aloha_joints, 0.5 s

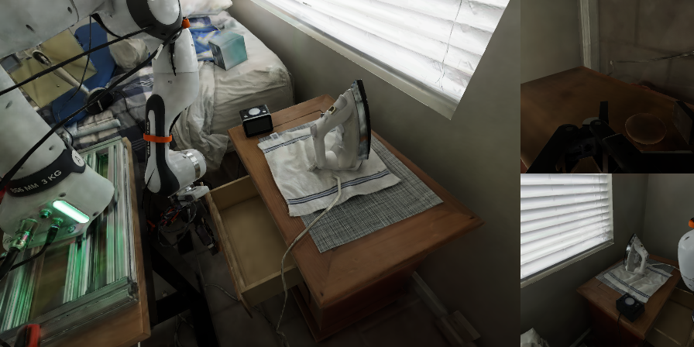R joints 32 84 -7 -120 -95 145 134, 198 -60 89, 9 -71 -70, 3 70 -71, 63. Camera 276 -504 832, 18 65 -73, 90 -42 -15
[0.566, 1.461, -0.116, -2.092, -1.650, 2.530, 2.334, 0.72]

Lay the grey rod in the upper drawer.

[0.576, 1.326, -0.095, -2.196, -1.651, 2.574, 2.326, 0.84]
